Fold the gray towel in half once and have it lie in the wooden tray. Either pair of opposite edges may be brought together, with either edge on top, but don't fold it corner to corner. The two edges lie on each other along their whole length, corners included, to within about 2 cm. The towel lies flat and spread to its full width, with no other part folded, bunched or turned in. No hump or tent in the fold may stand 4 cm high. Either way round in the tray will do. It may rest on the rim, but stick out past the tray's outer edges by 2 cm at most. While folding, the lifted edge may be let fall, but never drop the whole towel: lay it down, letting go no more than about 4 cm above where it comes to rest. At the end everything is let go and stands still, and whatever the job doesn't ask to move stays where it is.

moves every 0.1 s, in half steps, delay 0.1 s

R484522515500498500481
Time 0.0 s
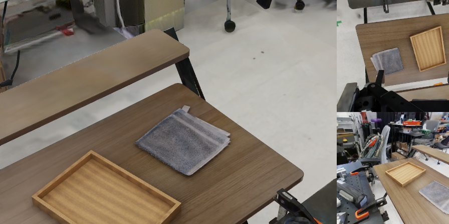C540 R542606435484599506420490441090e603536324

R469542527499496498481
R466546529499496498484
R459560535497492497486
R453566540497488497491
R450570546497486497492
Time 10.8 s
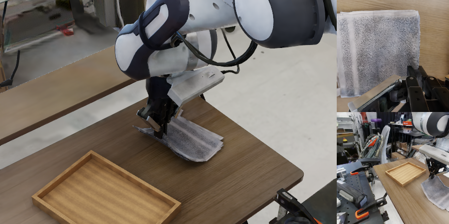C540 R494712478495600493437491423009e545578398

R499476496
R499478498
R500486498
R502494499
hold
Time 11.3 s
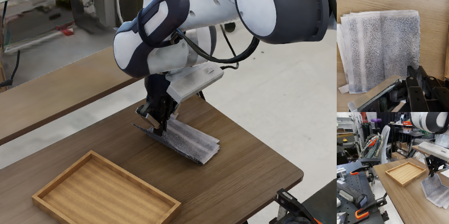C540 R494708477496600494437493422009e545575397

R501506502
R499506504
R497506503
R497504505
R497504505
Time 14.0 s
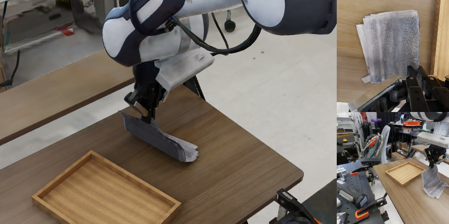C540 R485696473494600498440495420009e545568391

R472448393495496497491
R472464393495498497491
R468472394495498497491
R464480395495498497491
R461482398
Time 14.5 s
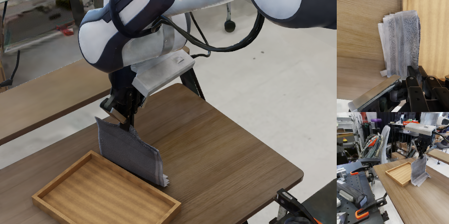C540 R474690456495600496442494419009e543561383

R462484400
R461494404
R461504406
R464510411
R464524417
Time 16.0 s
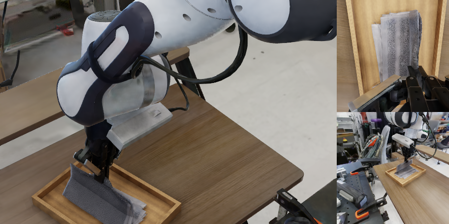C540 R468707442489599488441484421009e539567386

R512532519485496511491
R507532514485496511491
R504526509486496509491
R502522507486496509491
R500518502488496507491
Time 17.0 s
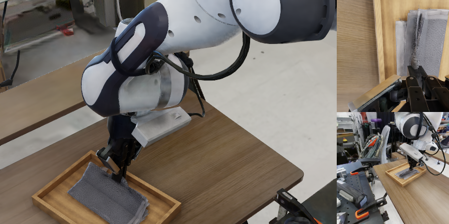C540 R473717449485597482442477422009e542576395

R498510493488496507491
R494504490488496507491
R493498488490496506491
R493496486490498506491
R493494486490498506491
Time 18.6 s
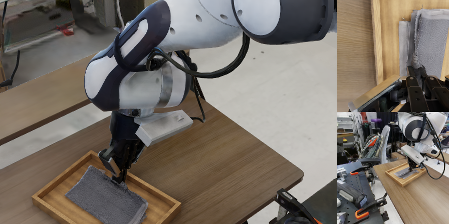C540 R472718448482596477444471423018e543578397

R500500500500500500509
hold
hold
hold
hold
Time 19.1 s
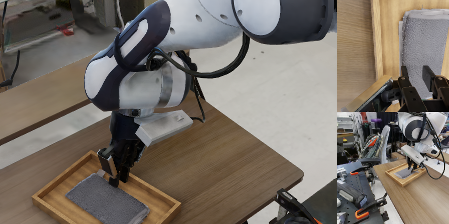C540 R472718448482596477444471423028e543578397

hold
hold
hold
R500484500500500500512
R500468500500500500512
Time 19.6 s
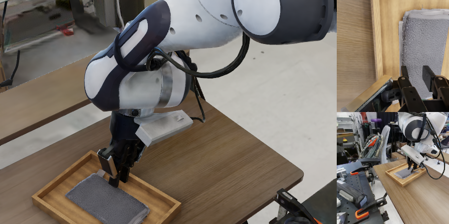C540 R472718448482596477444470423034e543576396

R502432500507500496528
R504400499513500491519
R507364496521500482535
R517344490526502476526
R524336485529502474530
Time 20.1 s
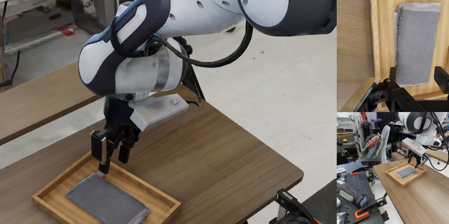C540 R470704450485597482444477420069e544570391

R528338484529502474520
R532386485521504480512
R533434490513504487500
R532476493509504490500
R532500497506504491500
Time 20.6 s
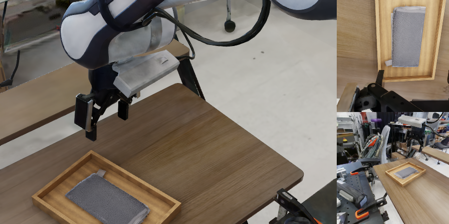C540 R470683449492599492443489418090e546557380

R527504500506504491500
R518500500506504493500
R510494500505504495500
R504492499
R502492499
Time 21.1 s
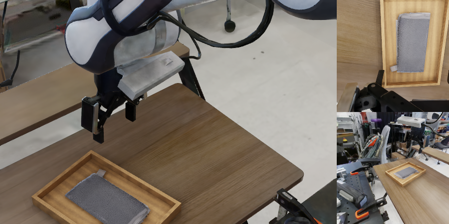C540 R473684448496600494442492419090e546557379

R502494500
hold
hold
R497502503
R498504501
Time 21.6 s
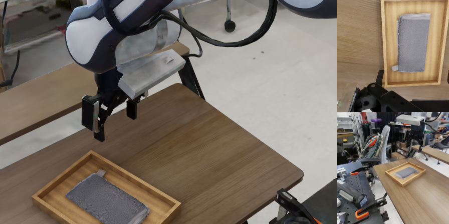C540 R473683448496600495441493419090e546556378

R498502501
R498502501
hold
hold
hold
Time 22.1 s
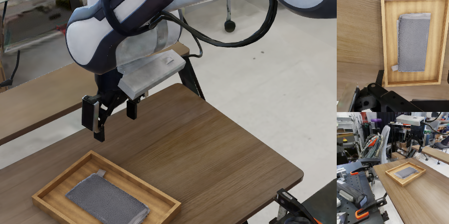C540 R473683448496600495441493419090e546556378

hold
hold
hold
hold
hold
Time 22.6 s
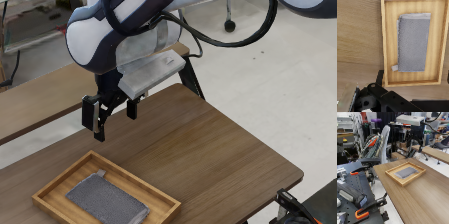C540 R473683448496600495441493419090e546556378

hold
hold
hold
hold
hold
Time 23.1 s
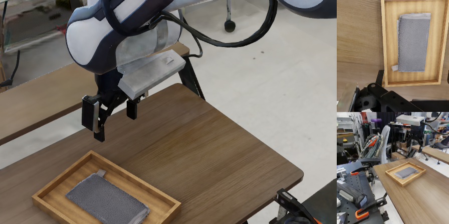C540 R473683448496600495441493419090e546556378

done
